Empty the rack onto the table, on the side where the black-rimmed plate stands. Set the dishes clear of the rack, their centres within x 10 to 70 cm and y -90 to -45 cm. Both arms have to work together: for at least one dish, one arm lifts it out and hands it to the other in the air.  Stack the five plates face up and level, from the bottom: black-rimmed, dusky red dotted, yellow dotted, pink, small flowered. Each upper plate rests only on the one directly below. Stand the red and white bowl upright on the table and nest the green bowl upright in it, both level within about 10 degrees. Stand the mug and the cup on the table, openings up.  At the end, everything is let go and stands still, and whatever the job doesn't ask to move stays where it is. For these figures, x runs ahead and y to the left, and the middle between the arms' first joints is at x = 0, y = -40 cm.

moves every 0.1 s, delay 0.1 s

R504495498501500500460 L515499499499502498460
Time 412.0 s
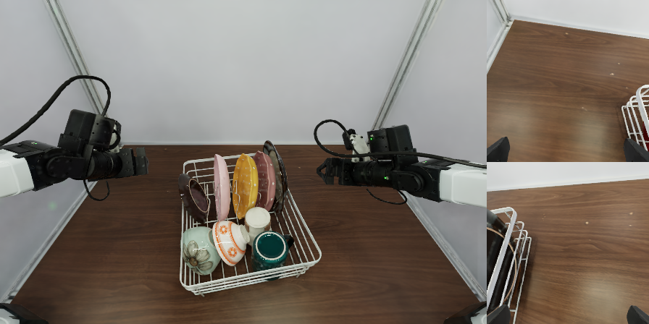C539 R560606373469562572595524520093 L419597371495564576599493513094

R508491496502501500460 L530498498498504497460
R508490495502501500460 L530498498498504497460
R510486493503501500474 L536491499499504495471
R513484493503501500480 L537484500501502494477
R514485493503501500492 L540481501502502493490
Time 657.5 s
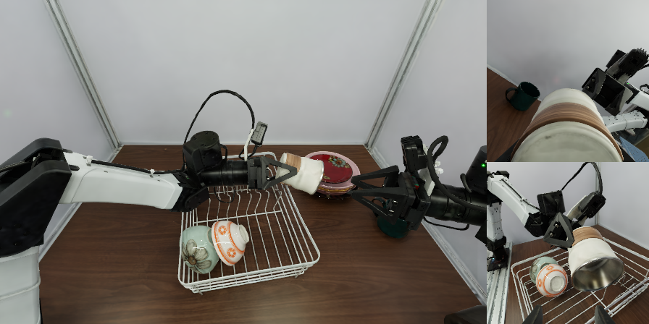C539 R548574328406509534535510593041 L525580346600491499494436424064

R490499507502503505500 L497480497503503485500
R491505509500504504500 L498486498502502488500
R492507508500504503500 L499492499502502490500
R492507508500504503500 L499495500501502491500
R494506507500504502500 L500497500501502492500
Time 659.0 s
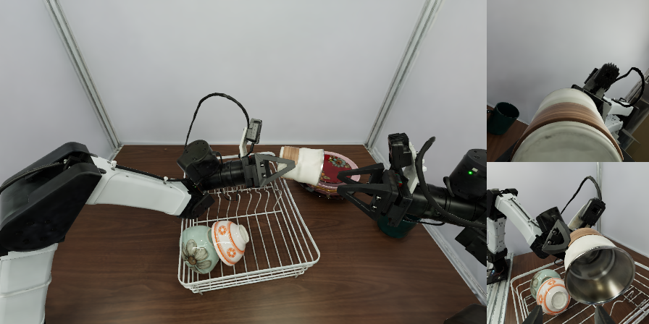C539 R542573330406503535535511593041 L524574344596473495479440423064

L500495501
L500495501
L500496501
L500497501
L500498501
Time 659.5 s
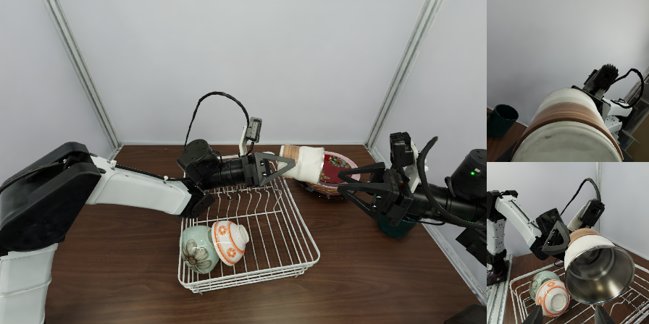C539 R542572330406502535535511593041 L524573344596472494478440423064

hold
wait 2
R494499501500500498510
R487497502500500497510
R479497506500501497507
R476493511501502498500
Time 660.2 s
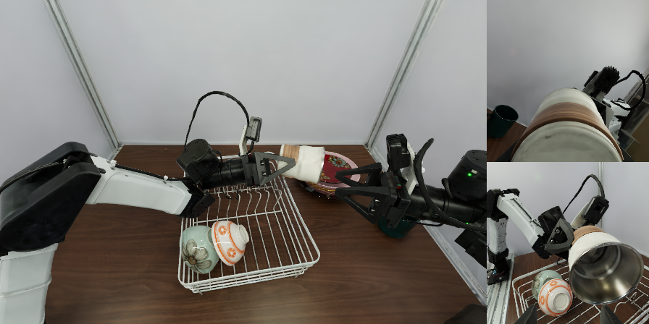C539 R540574328406504533534512593050 L524573344596472494478441423064

R481488514503503499500
R485483514505504500500
R488477512508503502500
R488473510509502503500
R488474510509502503500
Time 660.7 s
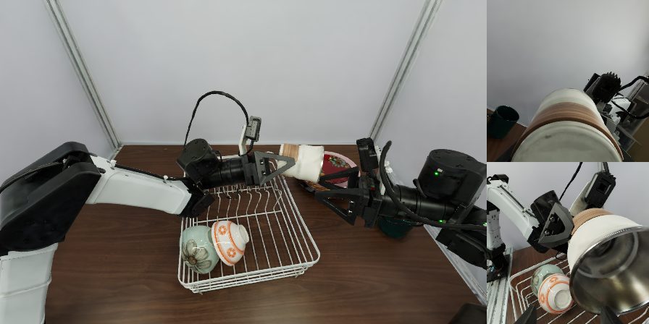C539 R533578331407511535536516592051 L524572345596472495479440423064

R487474507509500504500 L501500498
R486474504509499504500 L503500495
R485474503509498504500 L503500493
R486472503509498504500 L504501491500503501500
R489471502509498504500 L504501490500504501500
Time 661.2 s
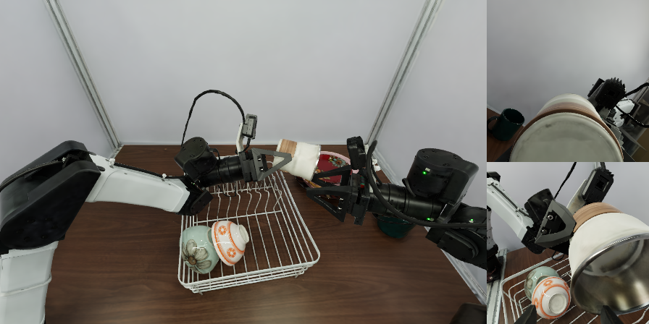C539 R530580334408511537539516591051 L522572348596471499481440422064

R490470501509497504500 L504501489500504501500
R492470499509497505500 L505501487501505501500
R492470499509497505500 L505501487501505501500
R492470499509497505500 L505501487501505501500
R492470499509497505500 L505501487501505501500
R492470499509497505500 L505501487501505501500
R493470499509497505500 L505501487501505501500
R493470499509497505460 L505501487501505501500
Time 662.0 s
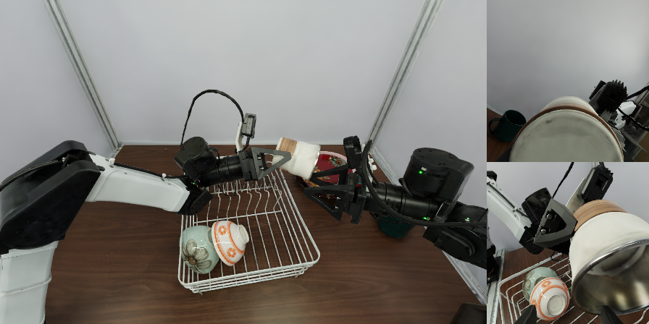C539 R530580334408512538540516590051 L522572349596471500482440422064

R493470499509496505460 L505501487501505501500
R492469497509495505467 L505502488500505501500
R492469495509494505492 L504504491500503502500
R492469496509495505495 L504504492500503502500
R493470497509496505500 L504506490500504502500
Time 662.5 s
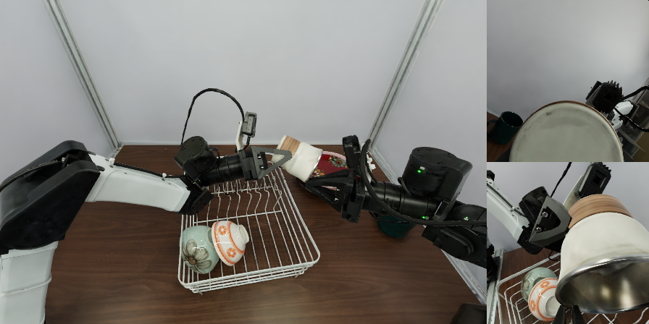C539 R529580335409512539540515590004 L522571348595470499480441422064

R494470497509496505500 L504506490500504502500
R494471497509496505500 L504507490500504502500
R494471497509496505500 L504507491500504503500
R494471497508496505500 L504507491500504503500
R494471497508496505500 L505507490500504503500
R494471497508496505500 L505507490500504503500
R494471497509496505500 L504507491500504503500
R494472497508496505500 L504508490500504503500
R494472497508496505500 L505508490500504503500
R494471497508496505500 L504508491500504503500
R494471497509496505500 L504508490500504503529
R494470497509496505500 L505508490500504503529
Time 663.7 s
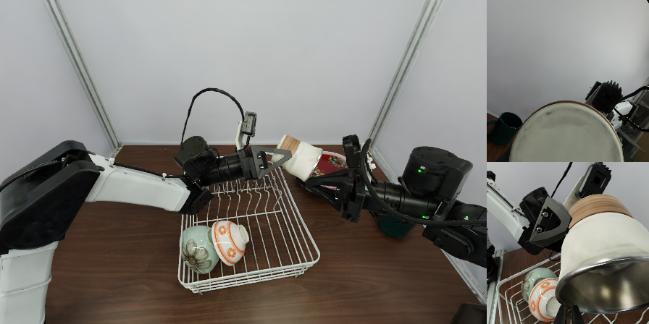C539 R529579335408512538540515591003 L523570348595469499480441422068

R495471498509497505500 L496510492500503503521
R498481500506499503500 L484511499
R500493501503500501500 L467514507
R500497501 L455515507
R501498501 L449512512504497504500
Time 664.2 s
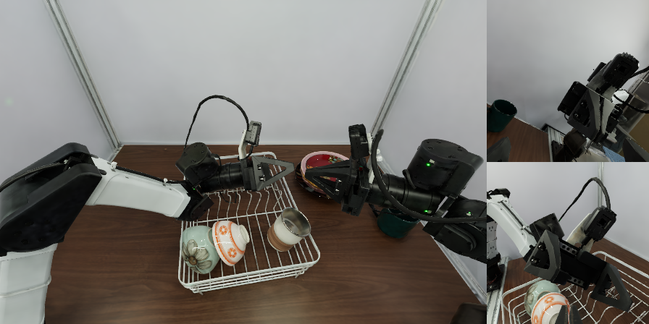C539 R527572334407504536536510593002 L522576343596474493478439424092

R501499502 L449508513507497507500
R505504502500501495500 L459506510509498513500
R510509502498502492500 L469511507510498518500
R517517501496503487500 L480519505508498522500
R524523500494503483500 L485528504505497524500
